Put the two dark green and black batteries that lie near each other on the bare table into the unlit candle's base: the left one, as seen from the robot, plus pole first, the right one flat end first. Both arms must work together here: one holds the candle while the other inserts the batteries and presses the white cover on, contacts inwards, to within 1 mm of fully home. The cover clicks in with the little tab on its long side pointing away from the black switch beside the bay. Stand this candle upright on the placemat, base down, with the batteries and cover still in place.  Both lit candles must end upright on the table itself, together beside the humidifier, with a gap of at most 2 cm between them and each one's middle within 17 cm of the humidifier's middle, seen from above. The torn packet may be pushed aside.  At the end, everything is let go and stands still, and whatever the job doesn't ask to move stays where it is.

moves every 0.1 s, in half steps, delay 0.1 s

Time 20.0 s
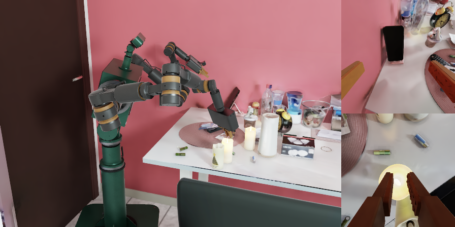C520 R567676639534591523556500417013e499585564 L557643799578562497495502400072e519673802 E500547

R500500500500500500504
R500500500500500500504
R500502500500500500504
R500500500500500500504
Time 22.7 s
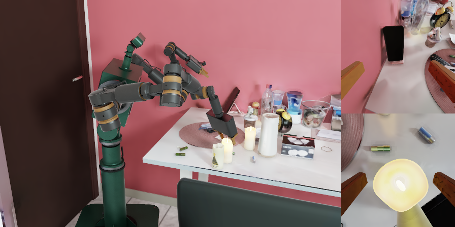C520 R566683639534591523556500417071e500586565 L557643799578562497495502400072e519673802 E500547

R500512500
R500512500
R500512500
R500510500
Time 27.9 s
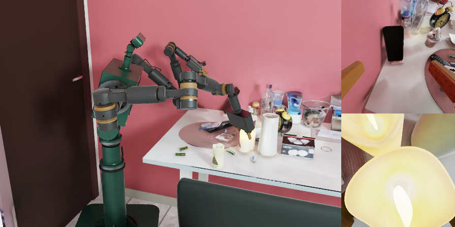C520 R592687662535591521552500414052e516599593 L557643799578562497495502400072e519673802 E500547

hold
R500502500
R500504500
R498504500
R498504500e496488512
R500506500e496488514
R502506498
R502504500
R500504500
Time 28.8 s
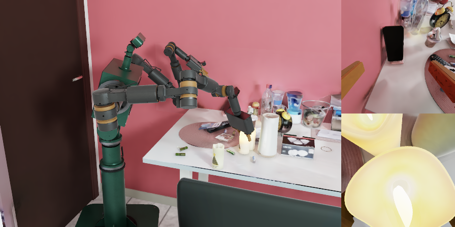C520 R592689661535591521551500414052e516598594 L557643799578562497495502400072e519673802 E500547

R500506500
R500504500
R500504500
R500506500
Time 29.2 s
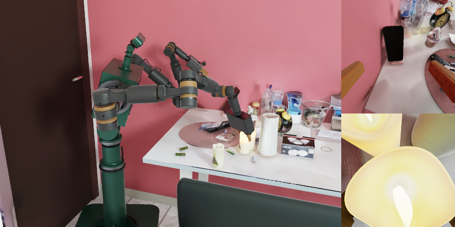C520 R592689661535591521551500414052e516598594 L557643799578562497495502400072e519673802 E500547

R500506502
R500506500
R500500500
R500500500
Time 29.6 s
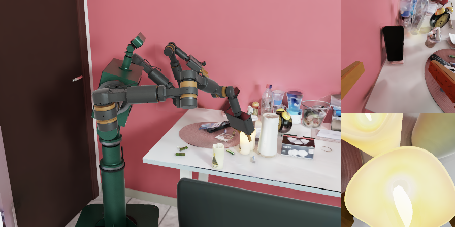C520 R592690662536591521552500414052e516599594 L557643799578562497495502400072e519673802 E500547

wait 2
R500500500500500500521
R500500500500500500521
R500502500500500500516
R500500500500500500505
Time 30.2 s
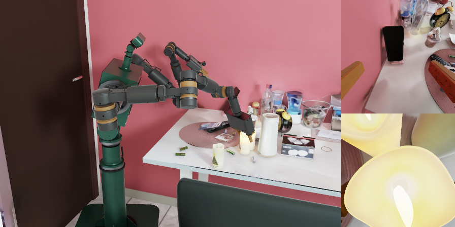C520 R592690662536591521552500414069e516599594 L557643799578562497495502400072e519673802 E500547

hold
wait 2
R494486498
R490472494
R486458490
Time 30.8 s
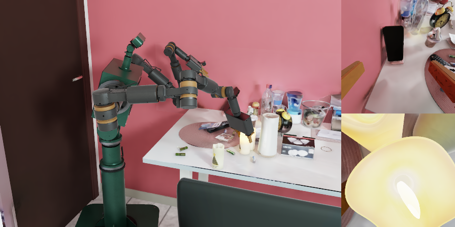C520 R591689661535591521552499415071e515598594 L557643799578562497495502400072e519673802 E500547

R484448489
R482440487
R478436487
R488462492
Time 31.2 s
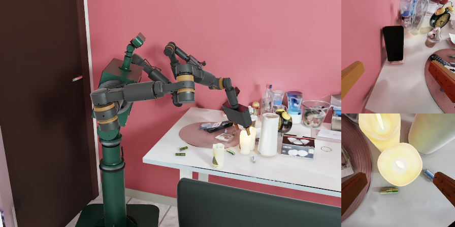C520 R587677659535591521552500414071e512591590 L557643799578562497495502400072e519673802 E500547

R500490498
hold
hold
L506500486500502500500e498502494
L520502441500510500500e495510474
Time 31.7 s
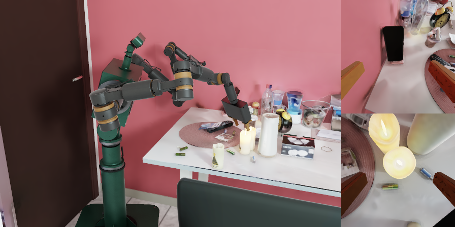C520 R586673658536591521551499414071e510588588 L558643798578562497495502400072e519674800 E500547

L536506385502522498500e488518448
L541512329502532496500e480526427
L529516281498538496500e473528409
L508514246496544494500e465526397
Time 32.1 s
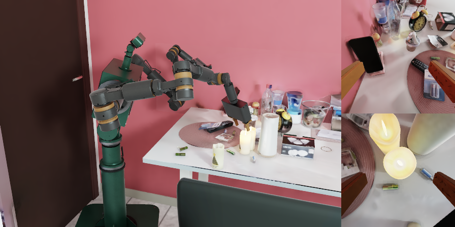C520 R586673658536591521552499414071e510588589 L565644768578559482476502403072e516677789 E500547

L480508222494548490500e457520391
L445500220490548488500e451516393
L416490232488546488500e449506399
L399480263486540488500e449500409
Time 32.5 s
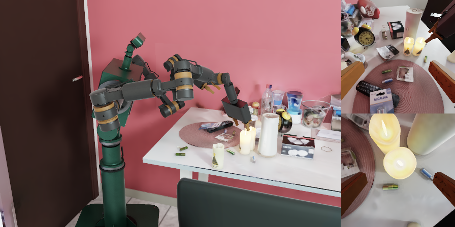C520 R586673658536591521552499414071e510588589 L558643709571551452444500417072e507681767 E500547

L398474305486536488500e454496425
L414476361490528492500e464494445
L446484424494514496500e479494467
L479494473e494498488
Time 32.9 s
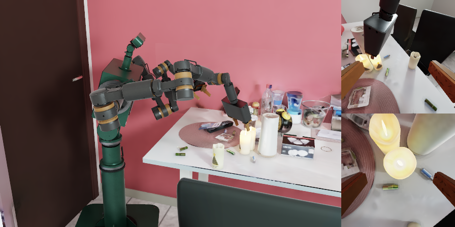C520 R586673658536591521552499414071e510588589 L539638671561540432426498433072e499681752 E500547

L498500496
hold
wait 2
L502504494e496502498
L509514474500504500500e488510496
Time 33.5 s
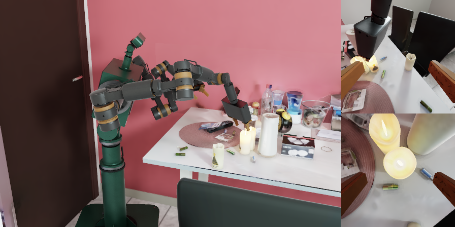C520 R586673658536591521552499414071e510588589 L538638669560539431425498434072e497681751 E500547

L521530451500508498500e478518493
L528546435500508498500e468526489
L530564425500510500500e460528485
L530576419498512498500e454530485
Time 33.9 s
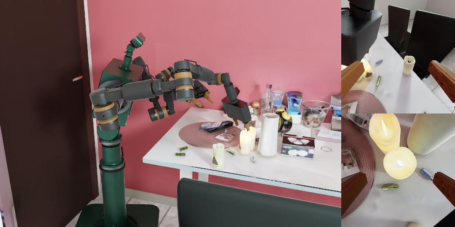C520 R586673658536591521552499414071e510588589 L543645657557538427421500438072e492684749 E500547

L526586417498512498500e449530484
L518592423498512498500e449526484
L510590432498510498500e454522485
L502582444498508500500e462516487
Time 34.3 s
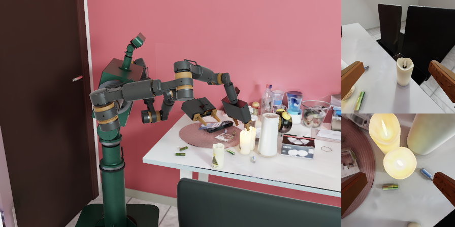C520 R586673658536591521552499414071e510588589 L548663639551535421416501446072e482690746 E500547

L497562458498508500500e470510491
L497536476e482506493
L498514492e494502496
hold
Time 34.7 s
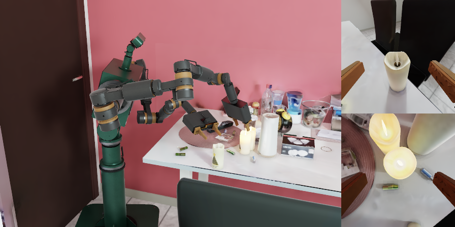C520 R586673658536591521552499414071e510588589 L548674632548534419414501450072e477692744 E500547

hold
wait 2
L506508492e502496498
L519526473e506488494
L529546457e512480490
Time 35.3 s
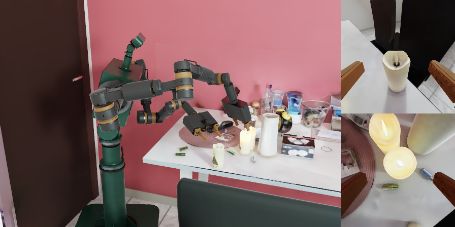C520 R586673658536591521552499414071e510588589 L549676630547534419413501450072e477692744 E500547

L529556453e514476488
L521552459e510478488
L511536474e506486492
L504514490e504494496
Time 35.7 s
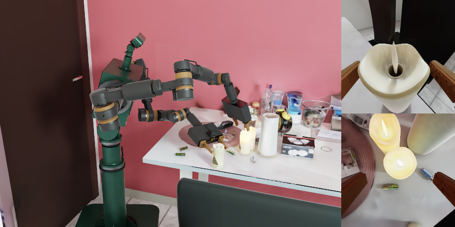C520 R586673658536591521552499414071e510588589 L554687621547534419413501450072e479688741 E500547

hold
hold
hold
hold
L500500500500500500460
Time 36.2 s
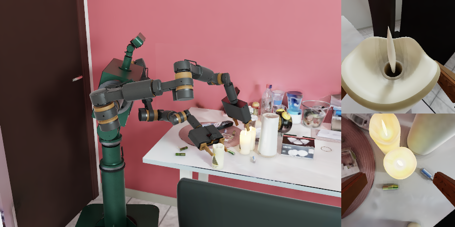C520 R586673658536591521552499414071e510588589 L554688620547534419413501450072e479687741 E500547

L500498500500500500460
L500500502500500500460
L500500500500500500460
L500500500500500500460
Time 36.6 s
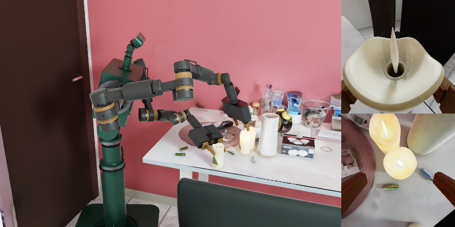C520 R586673658536591521552499414071e510588589 L554688620547534419413501450052e479687741 E500547

L500500500500500500460
L494488508
L488474516
L487462522
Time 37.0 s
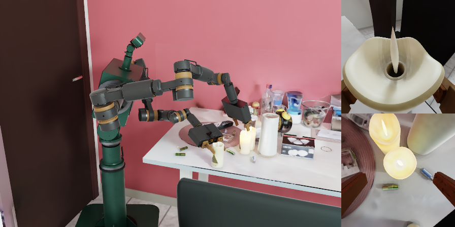C520 R586673658536591521552499414071e510588589 L554686621548534419414501449052e479688741 E500547

L485454526
L481448533
L479442535
L489466518e488502494
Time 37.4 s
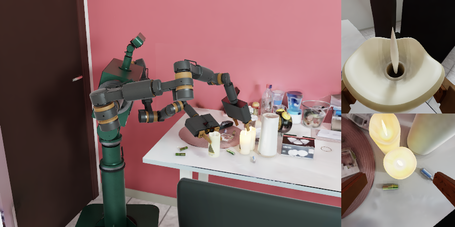C520 R586673658536591521552499414071e510588589 L550675628548534419414501449052e479690743 E500547

L498492504e488500492
hold
hold
hold
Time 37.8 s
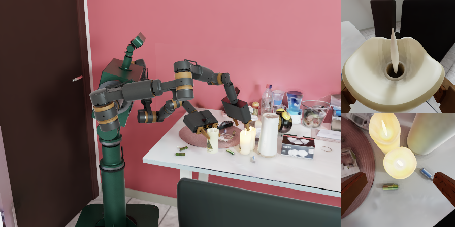C520 R586673658536591521552499414071e510588589 L549673630548534419414501450052e477691743 E500547

L498500502496500504490e496502500
L488502508487498518490e484512502
L479504519475494535490e468524505
L473506531463490549490e450536507
L467508543456488563490e434542510
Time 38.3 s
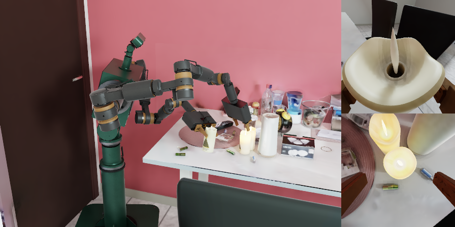C520 R586673658536591521552499414071e510588589 L545672632544530415417477449052e472694743 E500547

L466510559448486576490e420546512
L468510579440484582490e404546515
L469514597439482588490e390540515
L471516613437480590490e382532516
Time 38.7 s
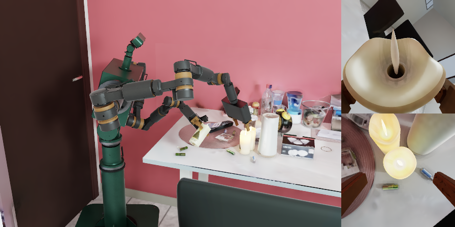C520 R586673658536591521552499414071e510588588 L538673647539517409455417465052e454703746 E500547

L474516629435478590490e376522516
L472522643435478588490e372510516
L471522651436478580490e374500518
L469524653440478574490e380488516
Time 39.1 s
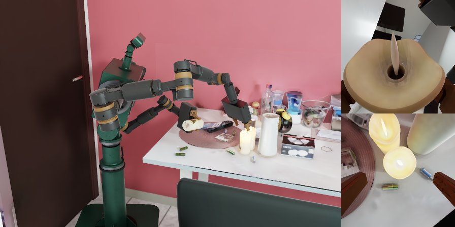C520 R586673658536591521552499414071e510588588 L533676676548499412522403513052e428707749 E500547

L465522651446478566490e386480516
L462520639452480556490e398474515
L462516623459482545490e414470511
L465510601467484537490e430472508
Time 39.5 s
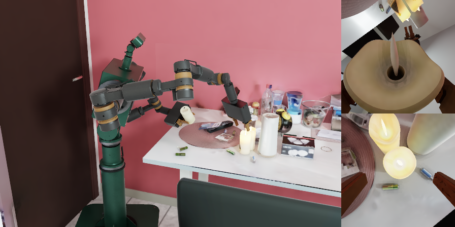C520 R586673658536591521552499414071e510588588 L526679708563491423556437553052e406703752 E500547

L474506575477488527490e450478508
L483504543488494514490e474488505
L492502514496498504490e490496502
hold
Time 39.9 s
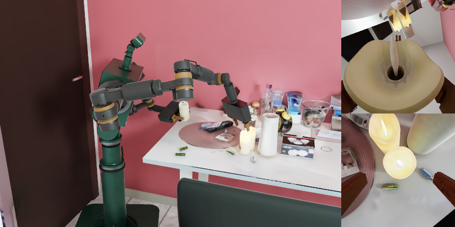C520 R586673658536591521552499414071e510588588 L521680722570491429561455566052e397699753 E500547

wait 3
R498502500e500500500
R494508498496500498500e500500500
R488514494492502498500e500498502
R480522495492502498500e498496502
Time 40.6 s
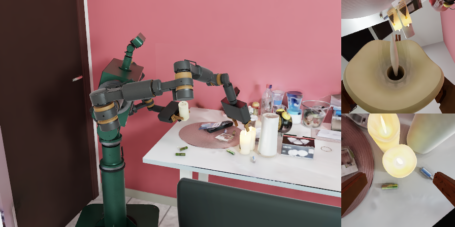C520 R585674658536591519551497414071e510588588 L521680722570491429561456566052e396699754 E500547

R474526493490500496500e498496502
R468530491488500494500e498496502
R462532493488500492500e498496504
R458534497488498492500e498498504
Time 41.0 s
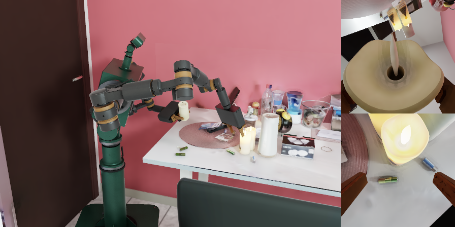C520 R579682656539591511550489414071e510588589 L521680722570491429561456566052e396699754 E500547

R450536502490498492500e498498506
R444534504492498490500e498496504
R434534506494494492500e498496504
R426534510498492494500e496494504
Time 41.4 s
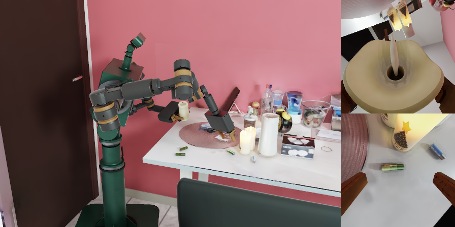C520 R568689656546589505550479416071e510587590 L521680722570491429561456566052e396699754 E500547

R422532512502494496500e496496504
R414530517506492498500e498496504
R406530517508492500500e498496504
R402526515508492502500e498498504
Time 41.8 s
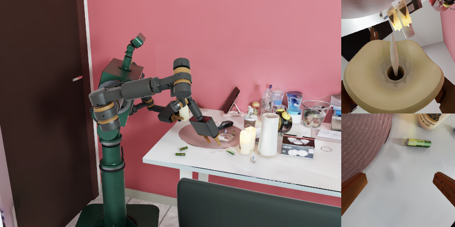C520 R550696660548587510554480418071e509586591 L521680722570491429561456566052e396699754 E500547

R400522517510492504500e498498504
R402516517512494508500e498498504
R406512513512494510500e498496502
R412508513512494510500e498498502
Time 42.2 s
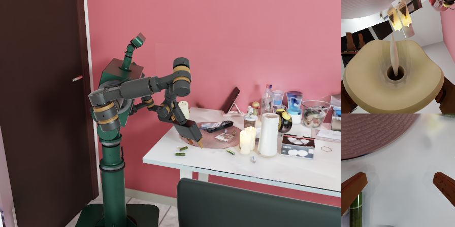C520 R529700664544587520558489420071e509586592 L521680722570491429561456566052e396699754 E500547

R422506510510496510500e500498504
R436504506508498508500e500500504
R454500505504498506500e500500502
R472500503e500500502
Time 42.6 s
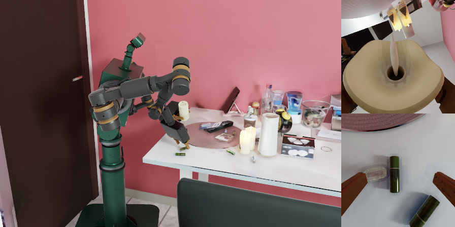C520 R514701666538588528561499421071e508586592 L521680722570491429561456566052e396699754 E500547

R488500500e500498500
hold
hold
hold
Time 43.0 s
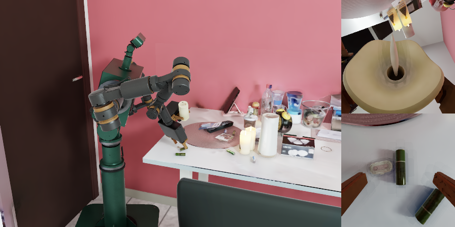C520 R512701666538588528561499421071e508586592 L521680722570491429561456566052e396699754 E500547

hold
R500502500502500502460
R500504500502500502460
R500504498500500500462
R500506500500500500473
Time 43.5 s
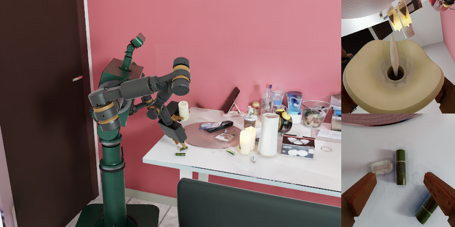C520 R512701666537588529561500421045e509586592 L521680722570491429561456566052e396699754 E500547

R500506500500500500484
R498504500500498500495
R500504500
R500506500
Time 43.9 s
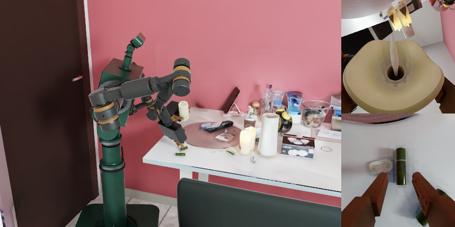C520 R512702666537588529562500421025e509587592 L521680722570491429561456566052e396699754 E500547

R500506500
R500504500
R498504498
R500504498
